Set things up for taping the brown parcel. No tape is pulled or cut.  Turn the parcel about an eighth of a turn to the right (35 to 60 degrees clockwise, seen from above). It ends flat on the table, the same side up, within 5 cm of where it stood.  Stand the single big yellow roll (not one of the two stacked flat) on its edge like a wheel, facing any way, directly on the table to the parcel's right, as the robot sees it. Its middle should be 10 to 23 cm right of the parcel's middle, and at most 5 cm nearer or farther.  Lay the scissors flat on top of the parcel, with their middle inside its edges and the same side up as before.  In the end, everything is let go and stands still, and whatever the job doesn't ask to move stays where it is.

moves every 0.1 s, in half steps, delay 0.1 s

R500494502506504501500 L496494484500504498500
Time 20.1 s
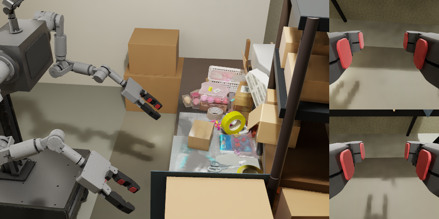C534 R461832547573567489486499401106e314774557 L489848751574567491489499401106e339776776 E500537

R501486506512508503500 L491492475498506498500
R499476512525518505500e534494484 L485478443496514499500
R500462518537528507500e551490486 L479466414494520497500
R498456518541532509500 L477462398493524495500
R499452522545534508500 L474460390493526493500
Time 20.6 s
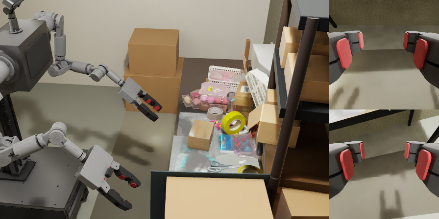C534 R460825550567574493466522408106e323772557 L485840732574563477473496404106e338776779 E500537

R499452522548534510500 L470458385491526493500
R501452524548534510500 L468458387491528493500
R501454524548538512500 L464460390493528495500
R499454524546540514500 L462460390493526495500
R499456524546540516500 L458462390493526495500
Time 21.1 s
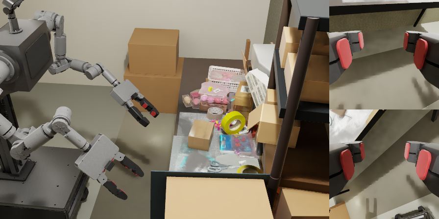C534 R459813556558581506435551443106e342766562 L476828700569556454449492414106e340775784 E500537

R499456524546540516500 L454462391495528493500
R499456524546540516500 L448464390495528493500
R499456526546540516500e553460491 L446464392495528495500
R499460524547542518500e551458486 L443470394495528495500e538492513
R499462526547542522500 L441470394495528495500
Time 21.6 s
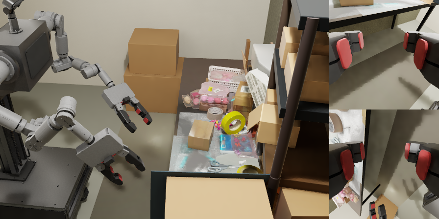C534 R459803563550584522414551497106e359756563 L462817669557549434427493432106e347774786 E500537

R499464524547542524500 L437474397495528495500
R503462524549544524500 L431480398498528496500
R499466526550544526500e530464478 L429482400498528496500
R499466526550544526500e521472473 L427482400497528494500
R499470524548542528500 L424490405497528494500
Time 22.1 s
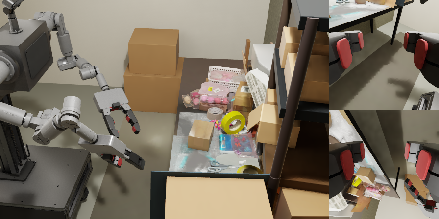C534 R458794569542581542416518551106e369745559 L443812641540545420411496454106e358771785 E500537

R497474527550540532500 L422492407498528496500
R497474527550538532500 L421496411500528498500
R499474524551536534500e505482461 L419498413500528498500
R499476524548534532500e497492458 L424500421500526498500e516498452
R498480520544532531500 L429500428500522498500e505504445
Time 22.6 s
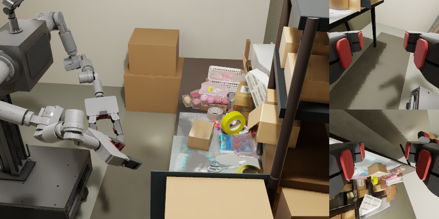C534 R457788576537568563441465573106e372740553 L421810617519543412402501480106e369768778 E500537

R500486514531522520500 L447498446498516500500
R499490508518512512500 L472502469500510500500
R500496504509506505500e490508487 L491502489e488508483
Re491508489 Le479512491
hold
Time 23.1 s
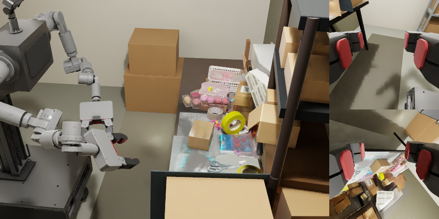C534 R457785579538561569454447572106e371740549 L413810608511542410401501488106e370768770 E500537

L502502502
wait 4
B505501502
B510502504
B515503505
B518504507
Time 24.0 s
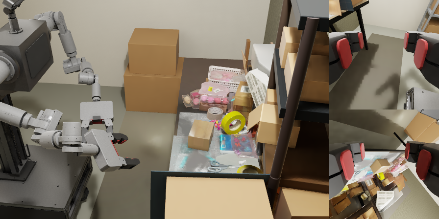C534 R458785579538561569454447571106e373740549 L414811609511543410401500488106e370768770 E500537

B520505507
B520506508
B520506508
B520506508
B520506509
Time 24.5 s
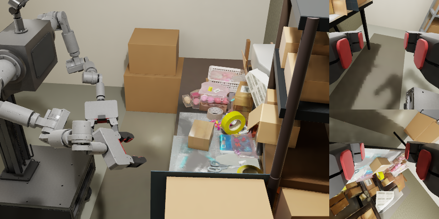C534 R466785582537561570453447571106e380740551 L422811611513543410401501486106e374768771 E500537

B520506509
B520506508
B520506508
B520506508
B520506508
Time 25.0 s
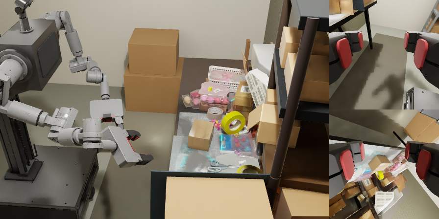C534 R474785586535561571452447570106e389740553 L429811614514543411401501484106e379768773 E500537

B520506509
B520506509
B520506508
B520506508
B520506508
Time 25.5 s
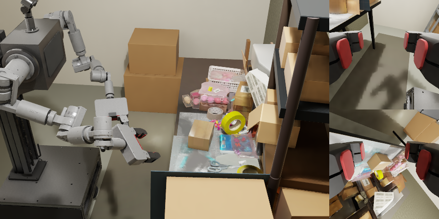C534 R482785590534561571450447569106e398740555 L436811617516543411402501482106e383768775 E500537

B520506508
B520506509
B520506509
B520506509
B520506509
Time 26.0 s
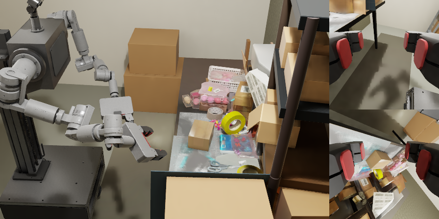C534 R489785594532561572449447568106e406740558 L444811620518543411402501480106e387768777 E500537

B520506508
B520506508
B520506508
B520506508
B520506509
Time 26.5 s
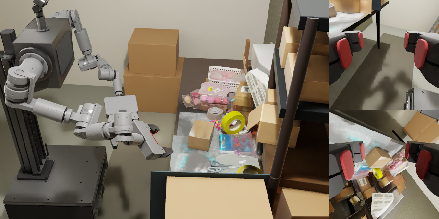C534 R497785598531561573448447567106e414740560 L451811624520543412402501479106e392768780 E500537

B520506508
B520506508
B520506509
B520506508
B520506509
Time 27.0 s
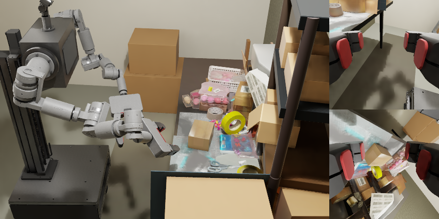C534 R505785602530561573447447566106e423740563 L458811627521543412403501477106e396768782 E500537

B520506509
B520506508
B520506508
B520506508
B520506508
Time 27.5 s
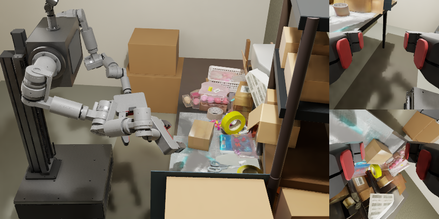C534 R512785607528561574445447565106e431740566 L465811631523543413403501475106e400768784 E500537

B520506509
B520506509
B520506508
B520505508
B520505508
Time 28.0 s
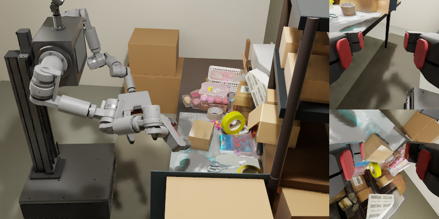C534 R520785612527561574444447564106e439740569 L472811634524543413404501473106e404768787 E500537

B520505509
B520506509
B520506509
B520506508
B521506508
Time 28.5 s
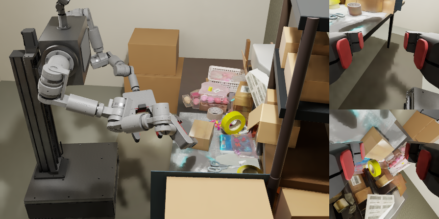C534 R527785616526561575443447563106e447740572 L479811638526543413404501471106e408768789 E500537

B521506508
B521506508
B520506508
B520506509
B520506509
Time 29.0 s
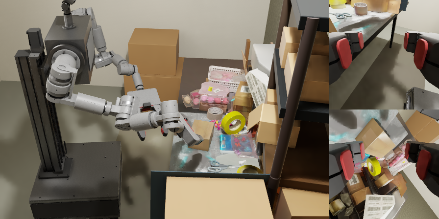C534 R534785621524561575442447562106e456740576 L486811642528543414405501470106e412768792 E500537

B520505509
B520505509
B520505508
B520506508
B520506508
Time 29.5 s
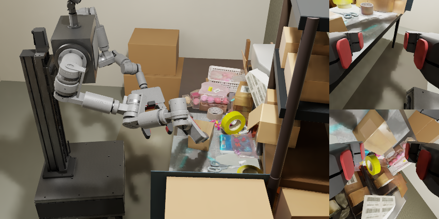C534 R542785626523561576441447561106e464740579 L493811646529543414405501468106e416768795 E500537

B521506508
B521506508
B521506509
B520506509
B520506508
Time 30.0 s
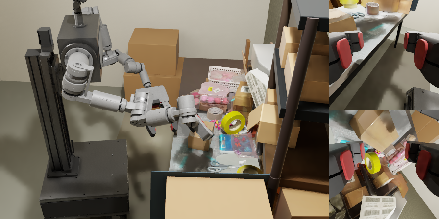C534 R549785631521561576439447559106e472740583 L500811650531543415406501466106e420768797 E500537

B520505508
B520505508
B520505508
B520506509
B516505507
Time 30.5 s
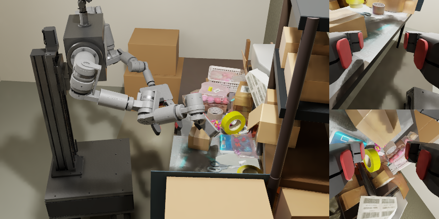C534 R556785636520561576438447558106e479740586 L506811655533543416407501464106e424768800 E500537

B511504504
B506502503
hold
hold
hold
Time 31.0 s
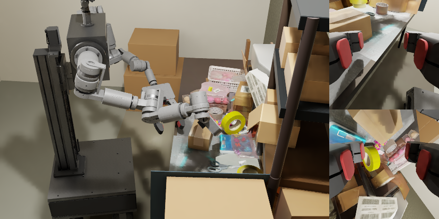C534 R558785639519561577438447558106e482741588 L509811656533543416407501463106e425768801 E500537

hold
R500514502 L504504503
R500528502 L510508501
R500554502 L520514501e492506481
R499576504 L528516504e495506475
R497576504e472534482 L528516500
R495566505e472532482 L530516500
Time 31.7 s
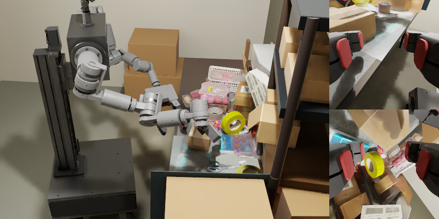C534 R558800640519561577438447558106e478747588 L513815657533543416407500464106e426768798 E500537

R475540503498502500500 L532508502
R460510501 L534500504e510494485
R454502496500506500500 L528500516e501500492
R453502490500508502500 L521500525
R448504493500508502500 L521498525
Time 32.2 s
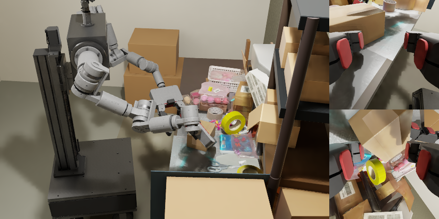C534 R550804638523562575440448561106e469756590 L521816660533543416407500464106e431765797 E500537

R452502498500508500500e454538514 L523500523
R455502502500506500500e456532514 L524500517
R457502504502506502500 L522500513e506496499
R463502505 L519498511e504498497
R469502506500504500500 L515498506
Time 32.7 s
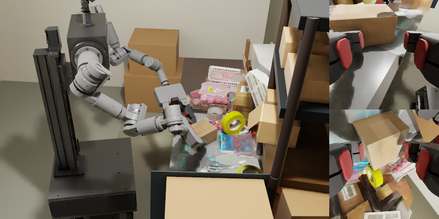C534 R538805638527562574444448564106e459764594 L527816665533543416407500463106e434763798 E500537

R483500504 L510500503
R494500503
R500500502
hold
hold
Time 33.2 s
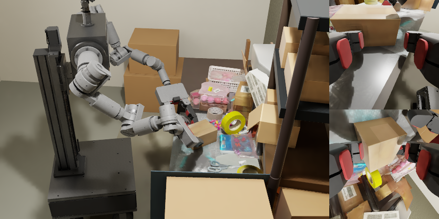C534 R536805639528562573445448565106e458764596 L529816666533543416407500463106e435763799 E500537

R503488496 L497498504
R505474493498502502500 L495496509
R511446479494506501500 L489494521
R518422468492508501500 L486490532
R536440438475520503500 L483488538
R550462412461534507500e541464483 L483484538
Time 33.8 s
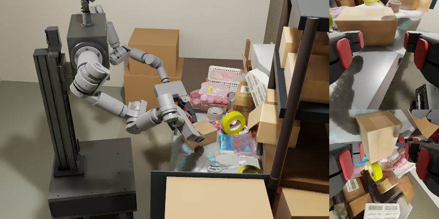C534 R540792631532569564452453574106e465759595 L526813671533543416407501464106e432763804 E500537

R556488400457540508500e531470482 L485484536
R558506399455540508500 L485484534
R558530401459536507500 L486486528
R555548404463532505500 L488488527
R545560419469528506500 L491490521
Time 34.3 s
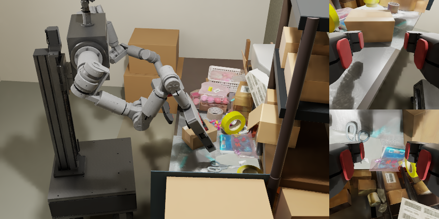C534 R556796605542589520485485598106e471753593 L522809680533543416407501464106e428764811 E500537

R535566436475522505500 L494492515
R524548459484514502500 L495496509
R513528476492508501500 L497498508
R506514489
R503502496
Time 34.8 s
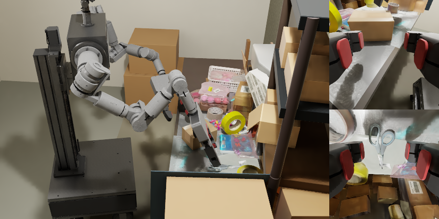C534 R561806595541591503497498600106e469755594 L521807682533543416407501463106e427764814 E500537

hold
hold
R508516497498500498500
R517532496499500496500
R517546496
R519556496498498498500
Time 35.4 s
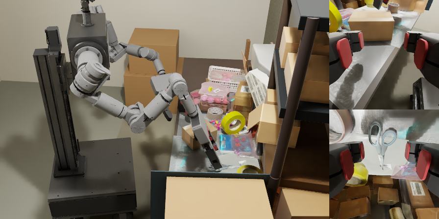C534 R564812595543590503497498600106e466757593 L521807682533543416407501463106e427764814 E500537

R514550498
R508540499
R504520499
R500506498
hold
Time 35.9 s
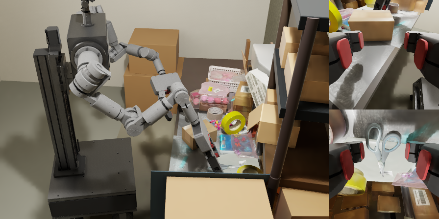C534 R566821594543590502497499600106e462760592 L521807682533543416407501463106e427764814 E500537

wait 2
R500502500
R500504500
R500506500
R500506500
R500508500
R500508500
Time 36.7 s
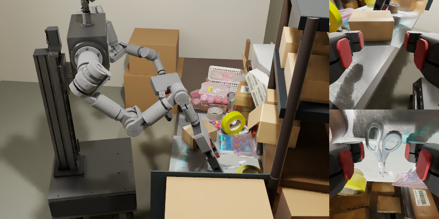C534 R566822594543590502497499600106e462761592 L521807682533543416407501463106e427764814 E500537

R500506500
R500500500
R500500500
hold
hold
R500502500500500500460
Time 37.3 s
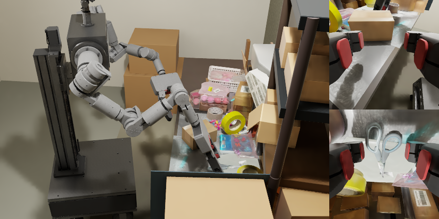C534 R566822594543590502497499600106e461761592 L521807682533543416407501463106e427764814 E500537

R500502500500500500460
R500504500500500500460
R500504500500500500460
R500504500500500500460
R500504500500500500460
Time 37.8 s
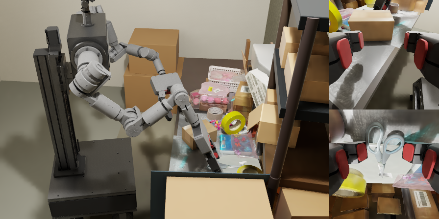C534 R566823594543590502497499600061e461761592 L521807682533543416407501463106e427764814 E500537

R500502500500500500460
R500502500
R500500500
hold
R500488500
R500478500
R498454502
R496432501
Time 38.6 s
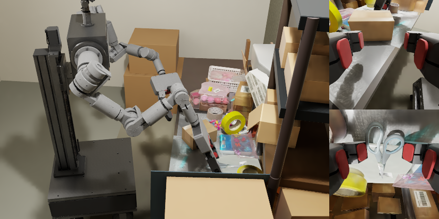C534 R565819594543590502497499600061e464759593 L521807682533543416407501463106e427764814 E500537

R487420520500492500490
R478414541500484500490
R469416564500476500490
R465418584500468500490
R457440599502464500490
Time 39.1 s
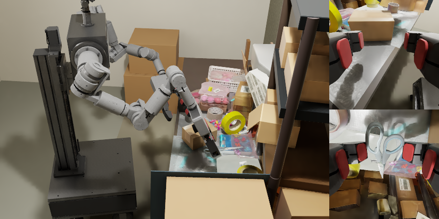C534 R559797607542590509480499598061e471753597 L521807682533543416407501463106e427764814 E500537

R452460607502464500490
R446486614500464500490
R444506614500464500490
R450512606502468500490e482514512
R453512599502470500490e486512502
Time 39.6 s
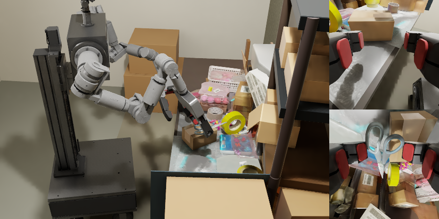C534 R546793636537590523449498586061e471751605 L521807682533543416407501463106e427764814 E500537

R467510568500478500490
R481506540500488500490
R492502517
R497502504e502500486
Re504500484
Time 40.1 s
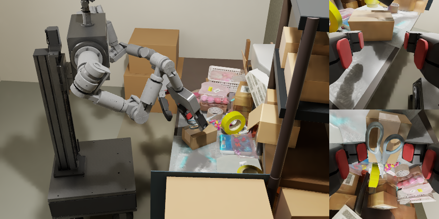C534 R541794646534590527440498580061e469753606 L521807682533543416407501463106e427764814 E500537

hold
hold
hold
R500514500
R502526502
R502530502
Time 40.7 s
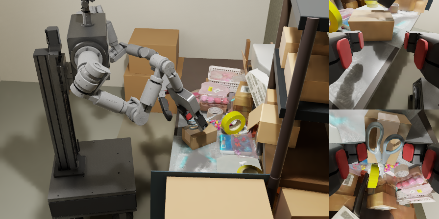C534 R541797647534590528440498580061e468754603 L521807682533543416407501463106e427764814 E500537

R500530500e488514470
R500520500500500500540e496508467
R500510498500500500540
R500500498500500500540
R500496500500500500511
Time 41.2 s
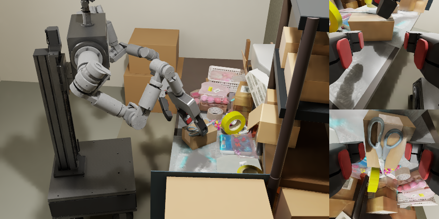C534 R542801647534590528440498580092e467756599 L521807682533543416407501463106e427764814 E500537

R500494502500500500515
R500494500e508494485
R500484500e516488484
R498474500
R506450501
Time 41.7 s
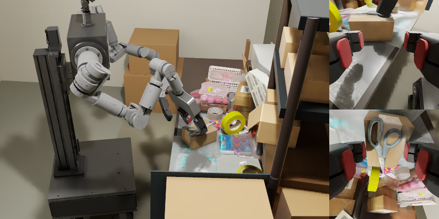C534 R541798646534590527440498580106e469754598 L521807682533543416407501463106e427764814 E500537

R512432504
R550450521506510489500
R585476531509522479500
R604490538511526477500e484516500
R616496542511526475500e482518502
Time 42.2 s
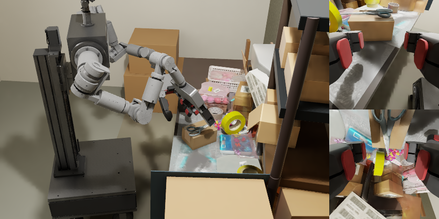C534 R557787653548583527450500587106e472750601 L521807682533543416407501463106e427764814 E500537

R608498540511524477500
R598500535511522479500
R567500525506514485500
R540498515503508490500
R517498508e503498490
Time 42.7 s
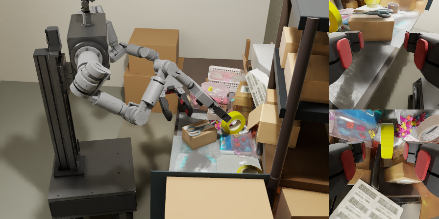C534 R579787660565572523466500594106e468753603 L521807682533543416407501463106e427764814 E500537

R504500503e506496489
hold
hold
hold
R511510506
R521522511
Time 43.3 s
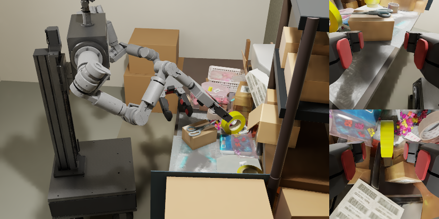C534 R580788661565572523466500594106e469753602 L521807682533543416407501463106e427764814 E500537

R534538519
R547548524
R547552522e513488494
R546550520e515486492
R527528512500500500460
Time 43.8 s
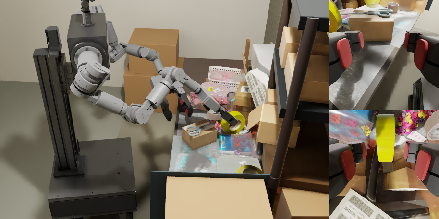C534 R591800666565572523466500594106e470751603 L521807682533543416407501463106e427764814 E500537

R510508503500500500460
R502500500500500500460
R500500500500500500460
R500500500500500500462
R500500502500500500479
